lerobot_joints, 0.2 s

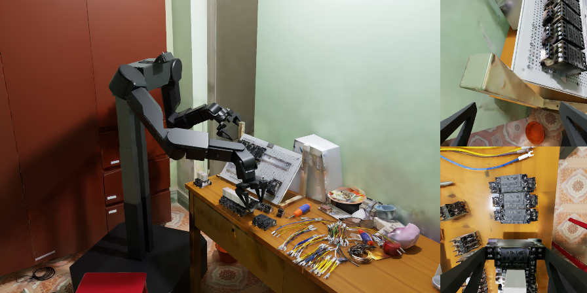R joints -53 18 59 -49 -75 -58 48, 596 -259 74, 27 -14 -95, -59 -81 -5, 69. L joints -5 -19 -5 125 2 -14 -66, 373 216 205, 78 -3 -62, -35 -85 -39, 99. Camera 970 -1741 874, -31 89 -34, 94 33 0
{"right_j1.pos": -53.0, "right_j2.pos": 17.5, "right_j3.pos": 58.5, "right_j4.pos": -48.8, "right_j5.pos": -74.7, "right_j6.pos": -57.6, "right_j7.pos": 48.1, "right_grip.pos": 69, "left_j1.pos": -4.9, "left_j2.pos": -19.4, "left_j3.pos": -5.4, "left_j4.pos": 124.9, "left_j5.pos": 1.9, "left_j6.pos": -14.0, "left_j7.pos": -65.6, "left_grip.pos": 99}

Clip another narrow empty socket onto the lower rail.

{"right_j1.pos": -49.9, "right_j2.pos": 20.0, "right_j3.pos": 52.1, "right_j4.pos": -62.3, "right_j5.pos": -77.5, "right_j6.pos": -60.2, "right_j7.pos": 45.8, "right_grip.pos": 55, "left_j1.pos": -4.9, "left_j2.pos": -19.4, "left_j3.pos": -5.4, "left_j4.pos": 124.9, "left_j5.pos": 1.9, "left_j6.pos": -14.0, "left_j7.pos": -65.6, "left_grip.pos": 99}
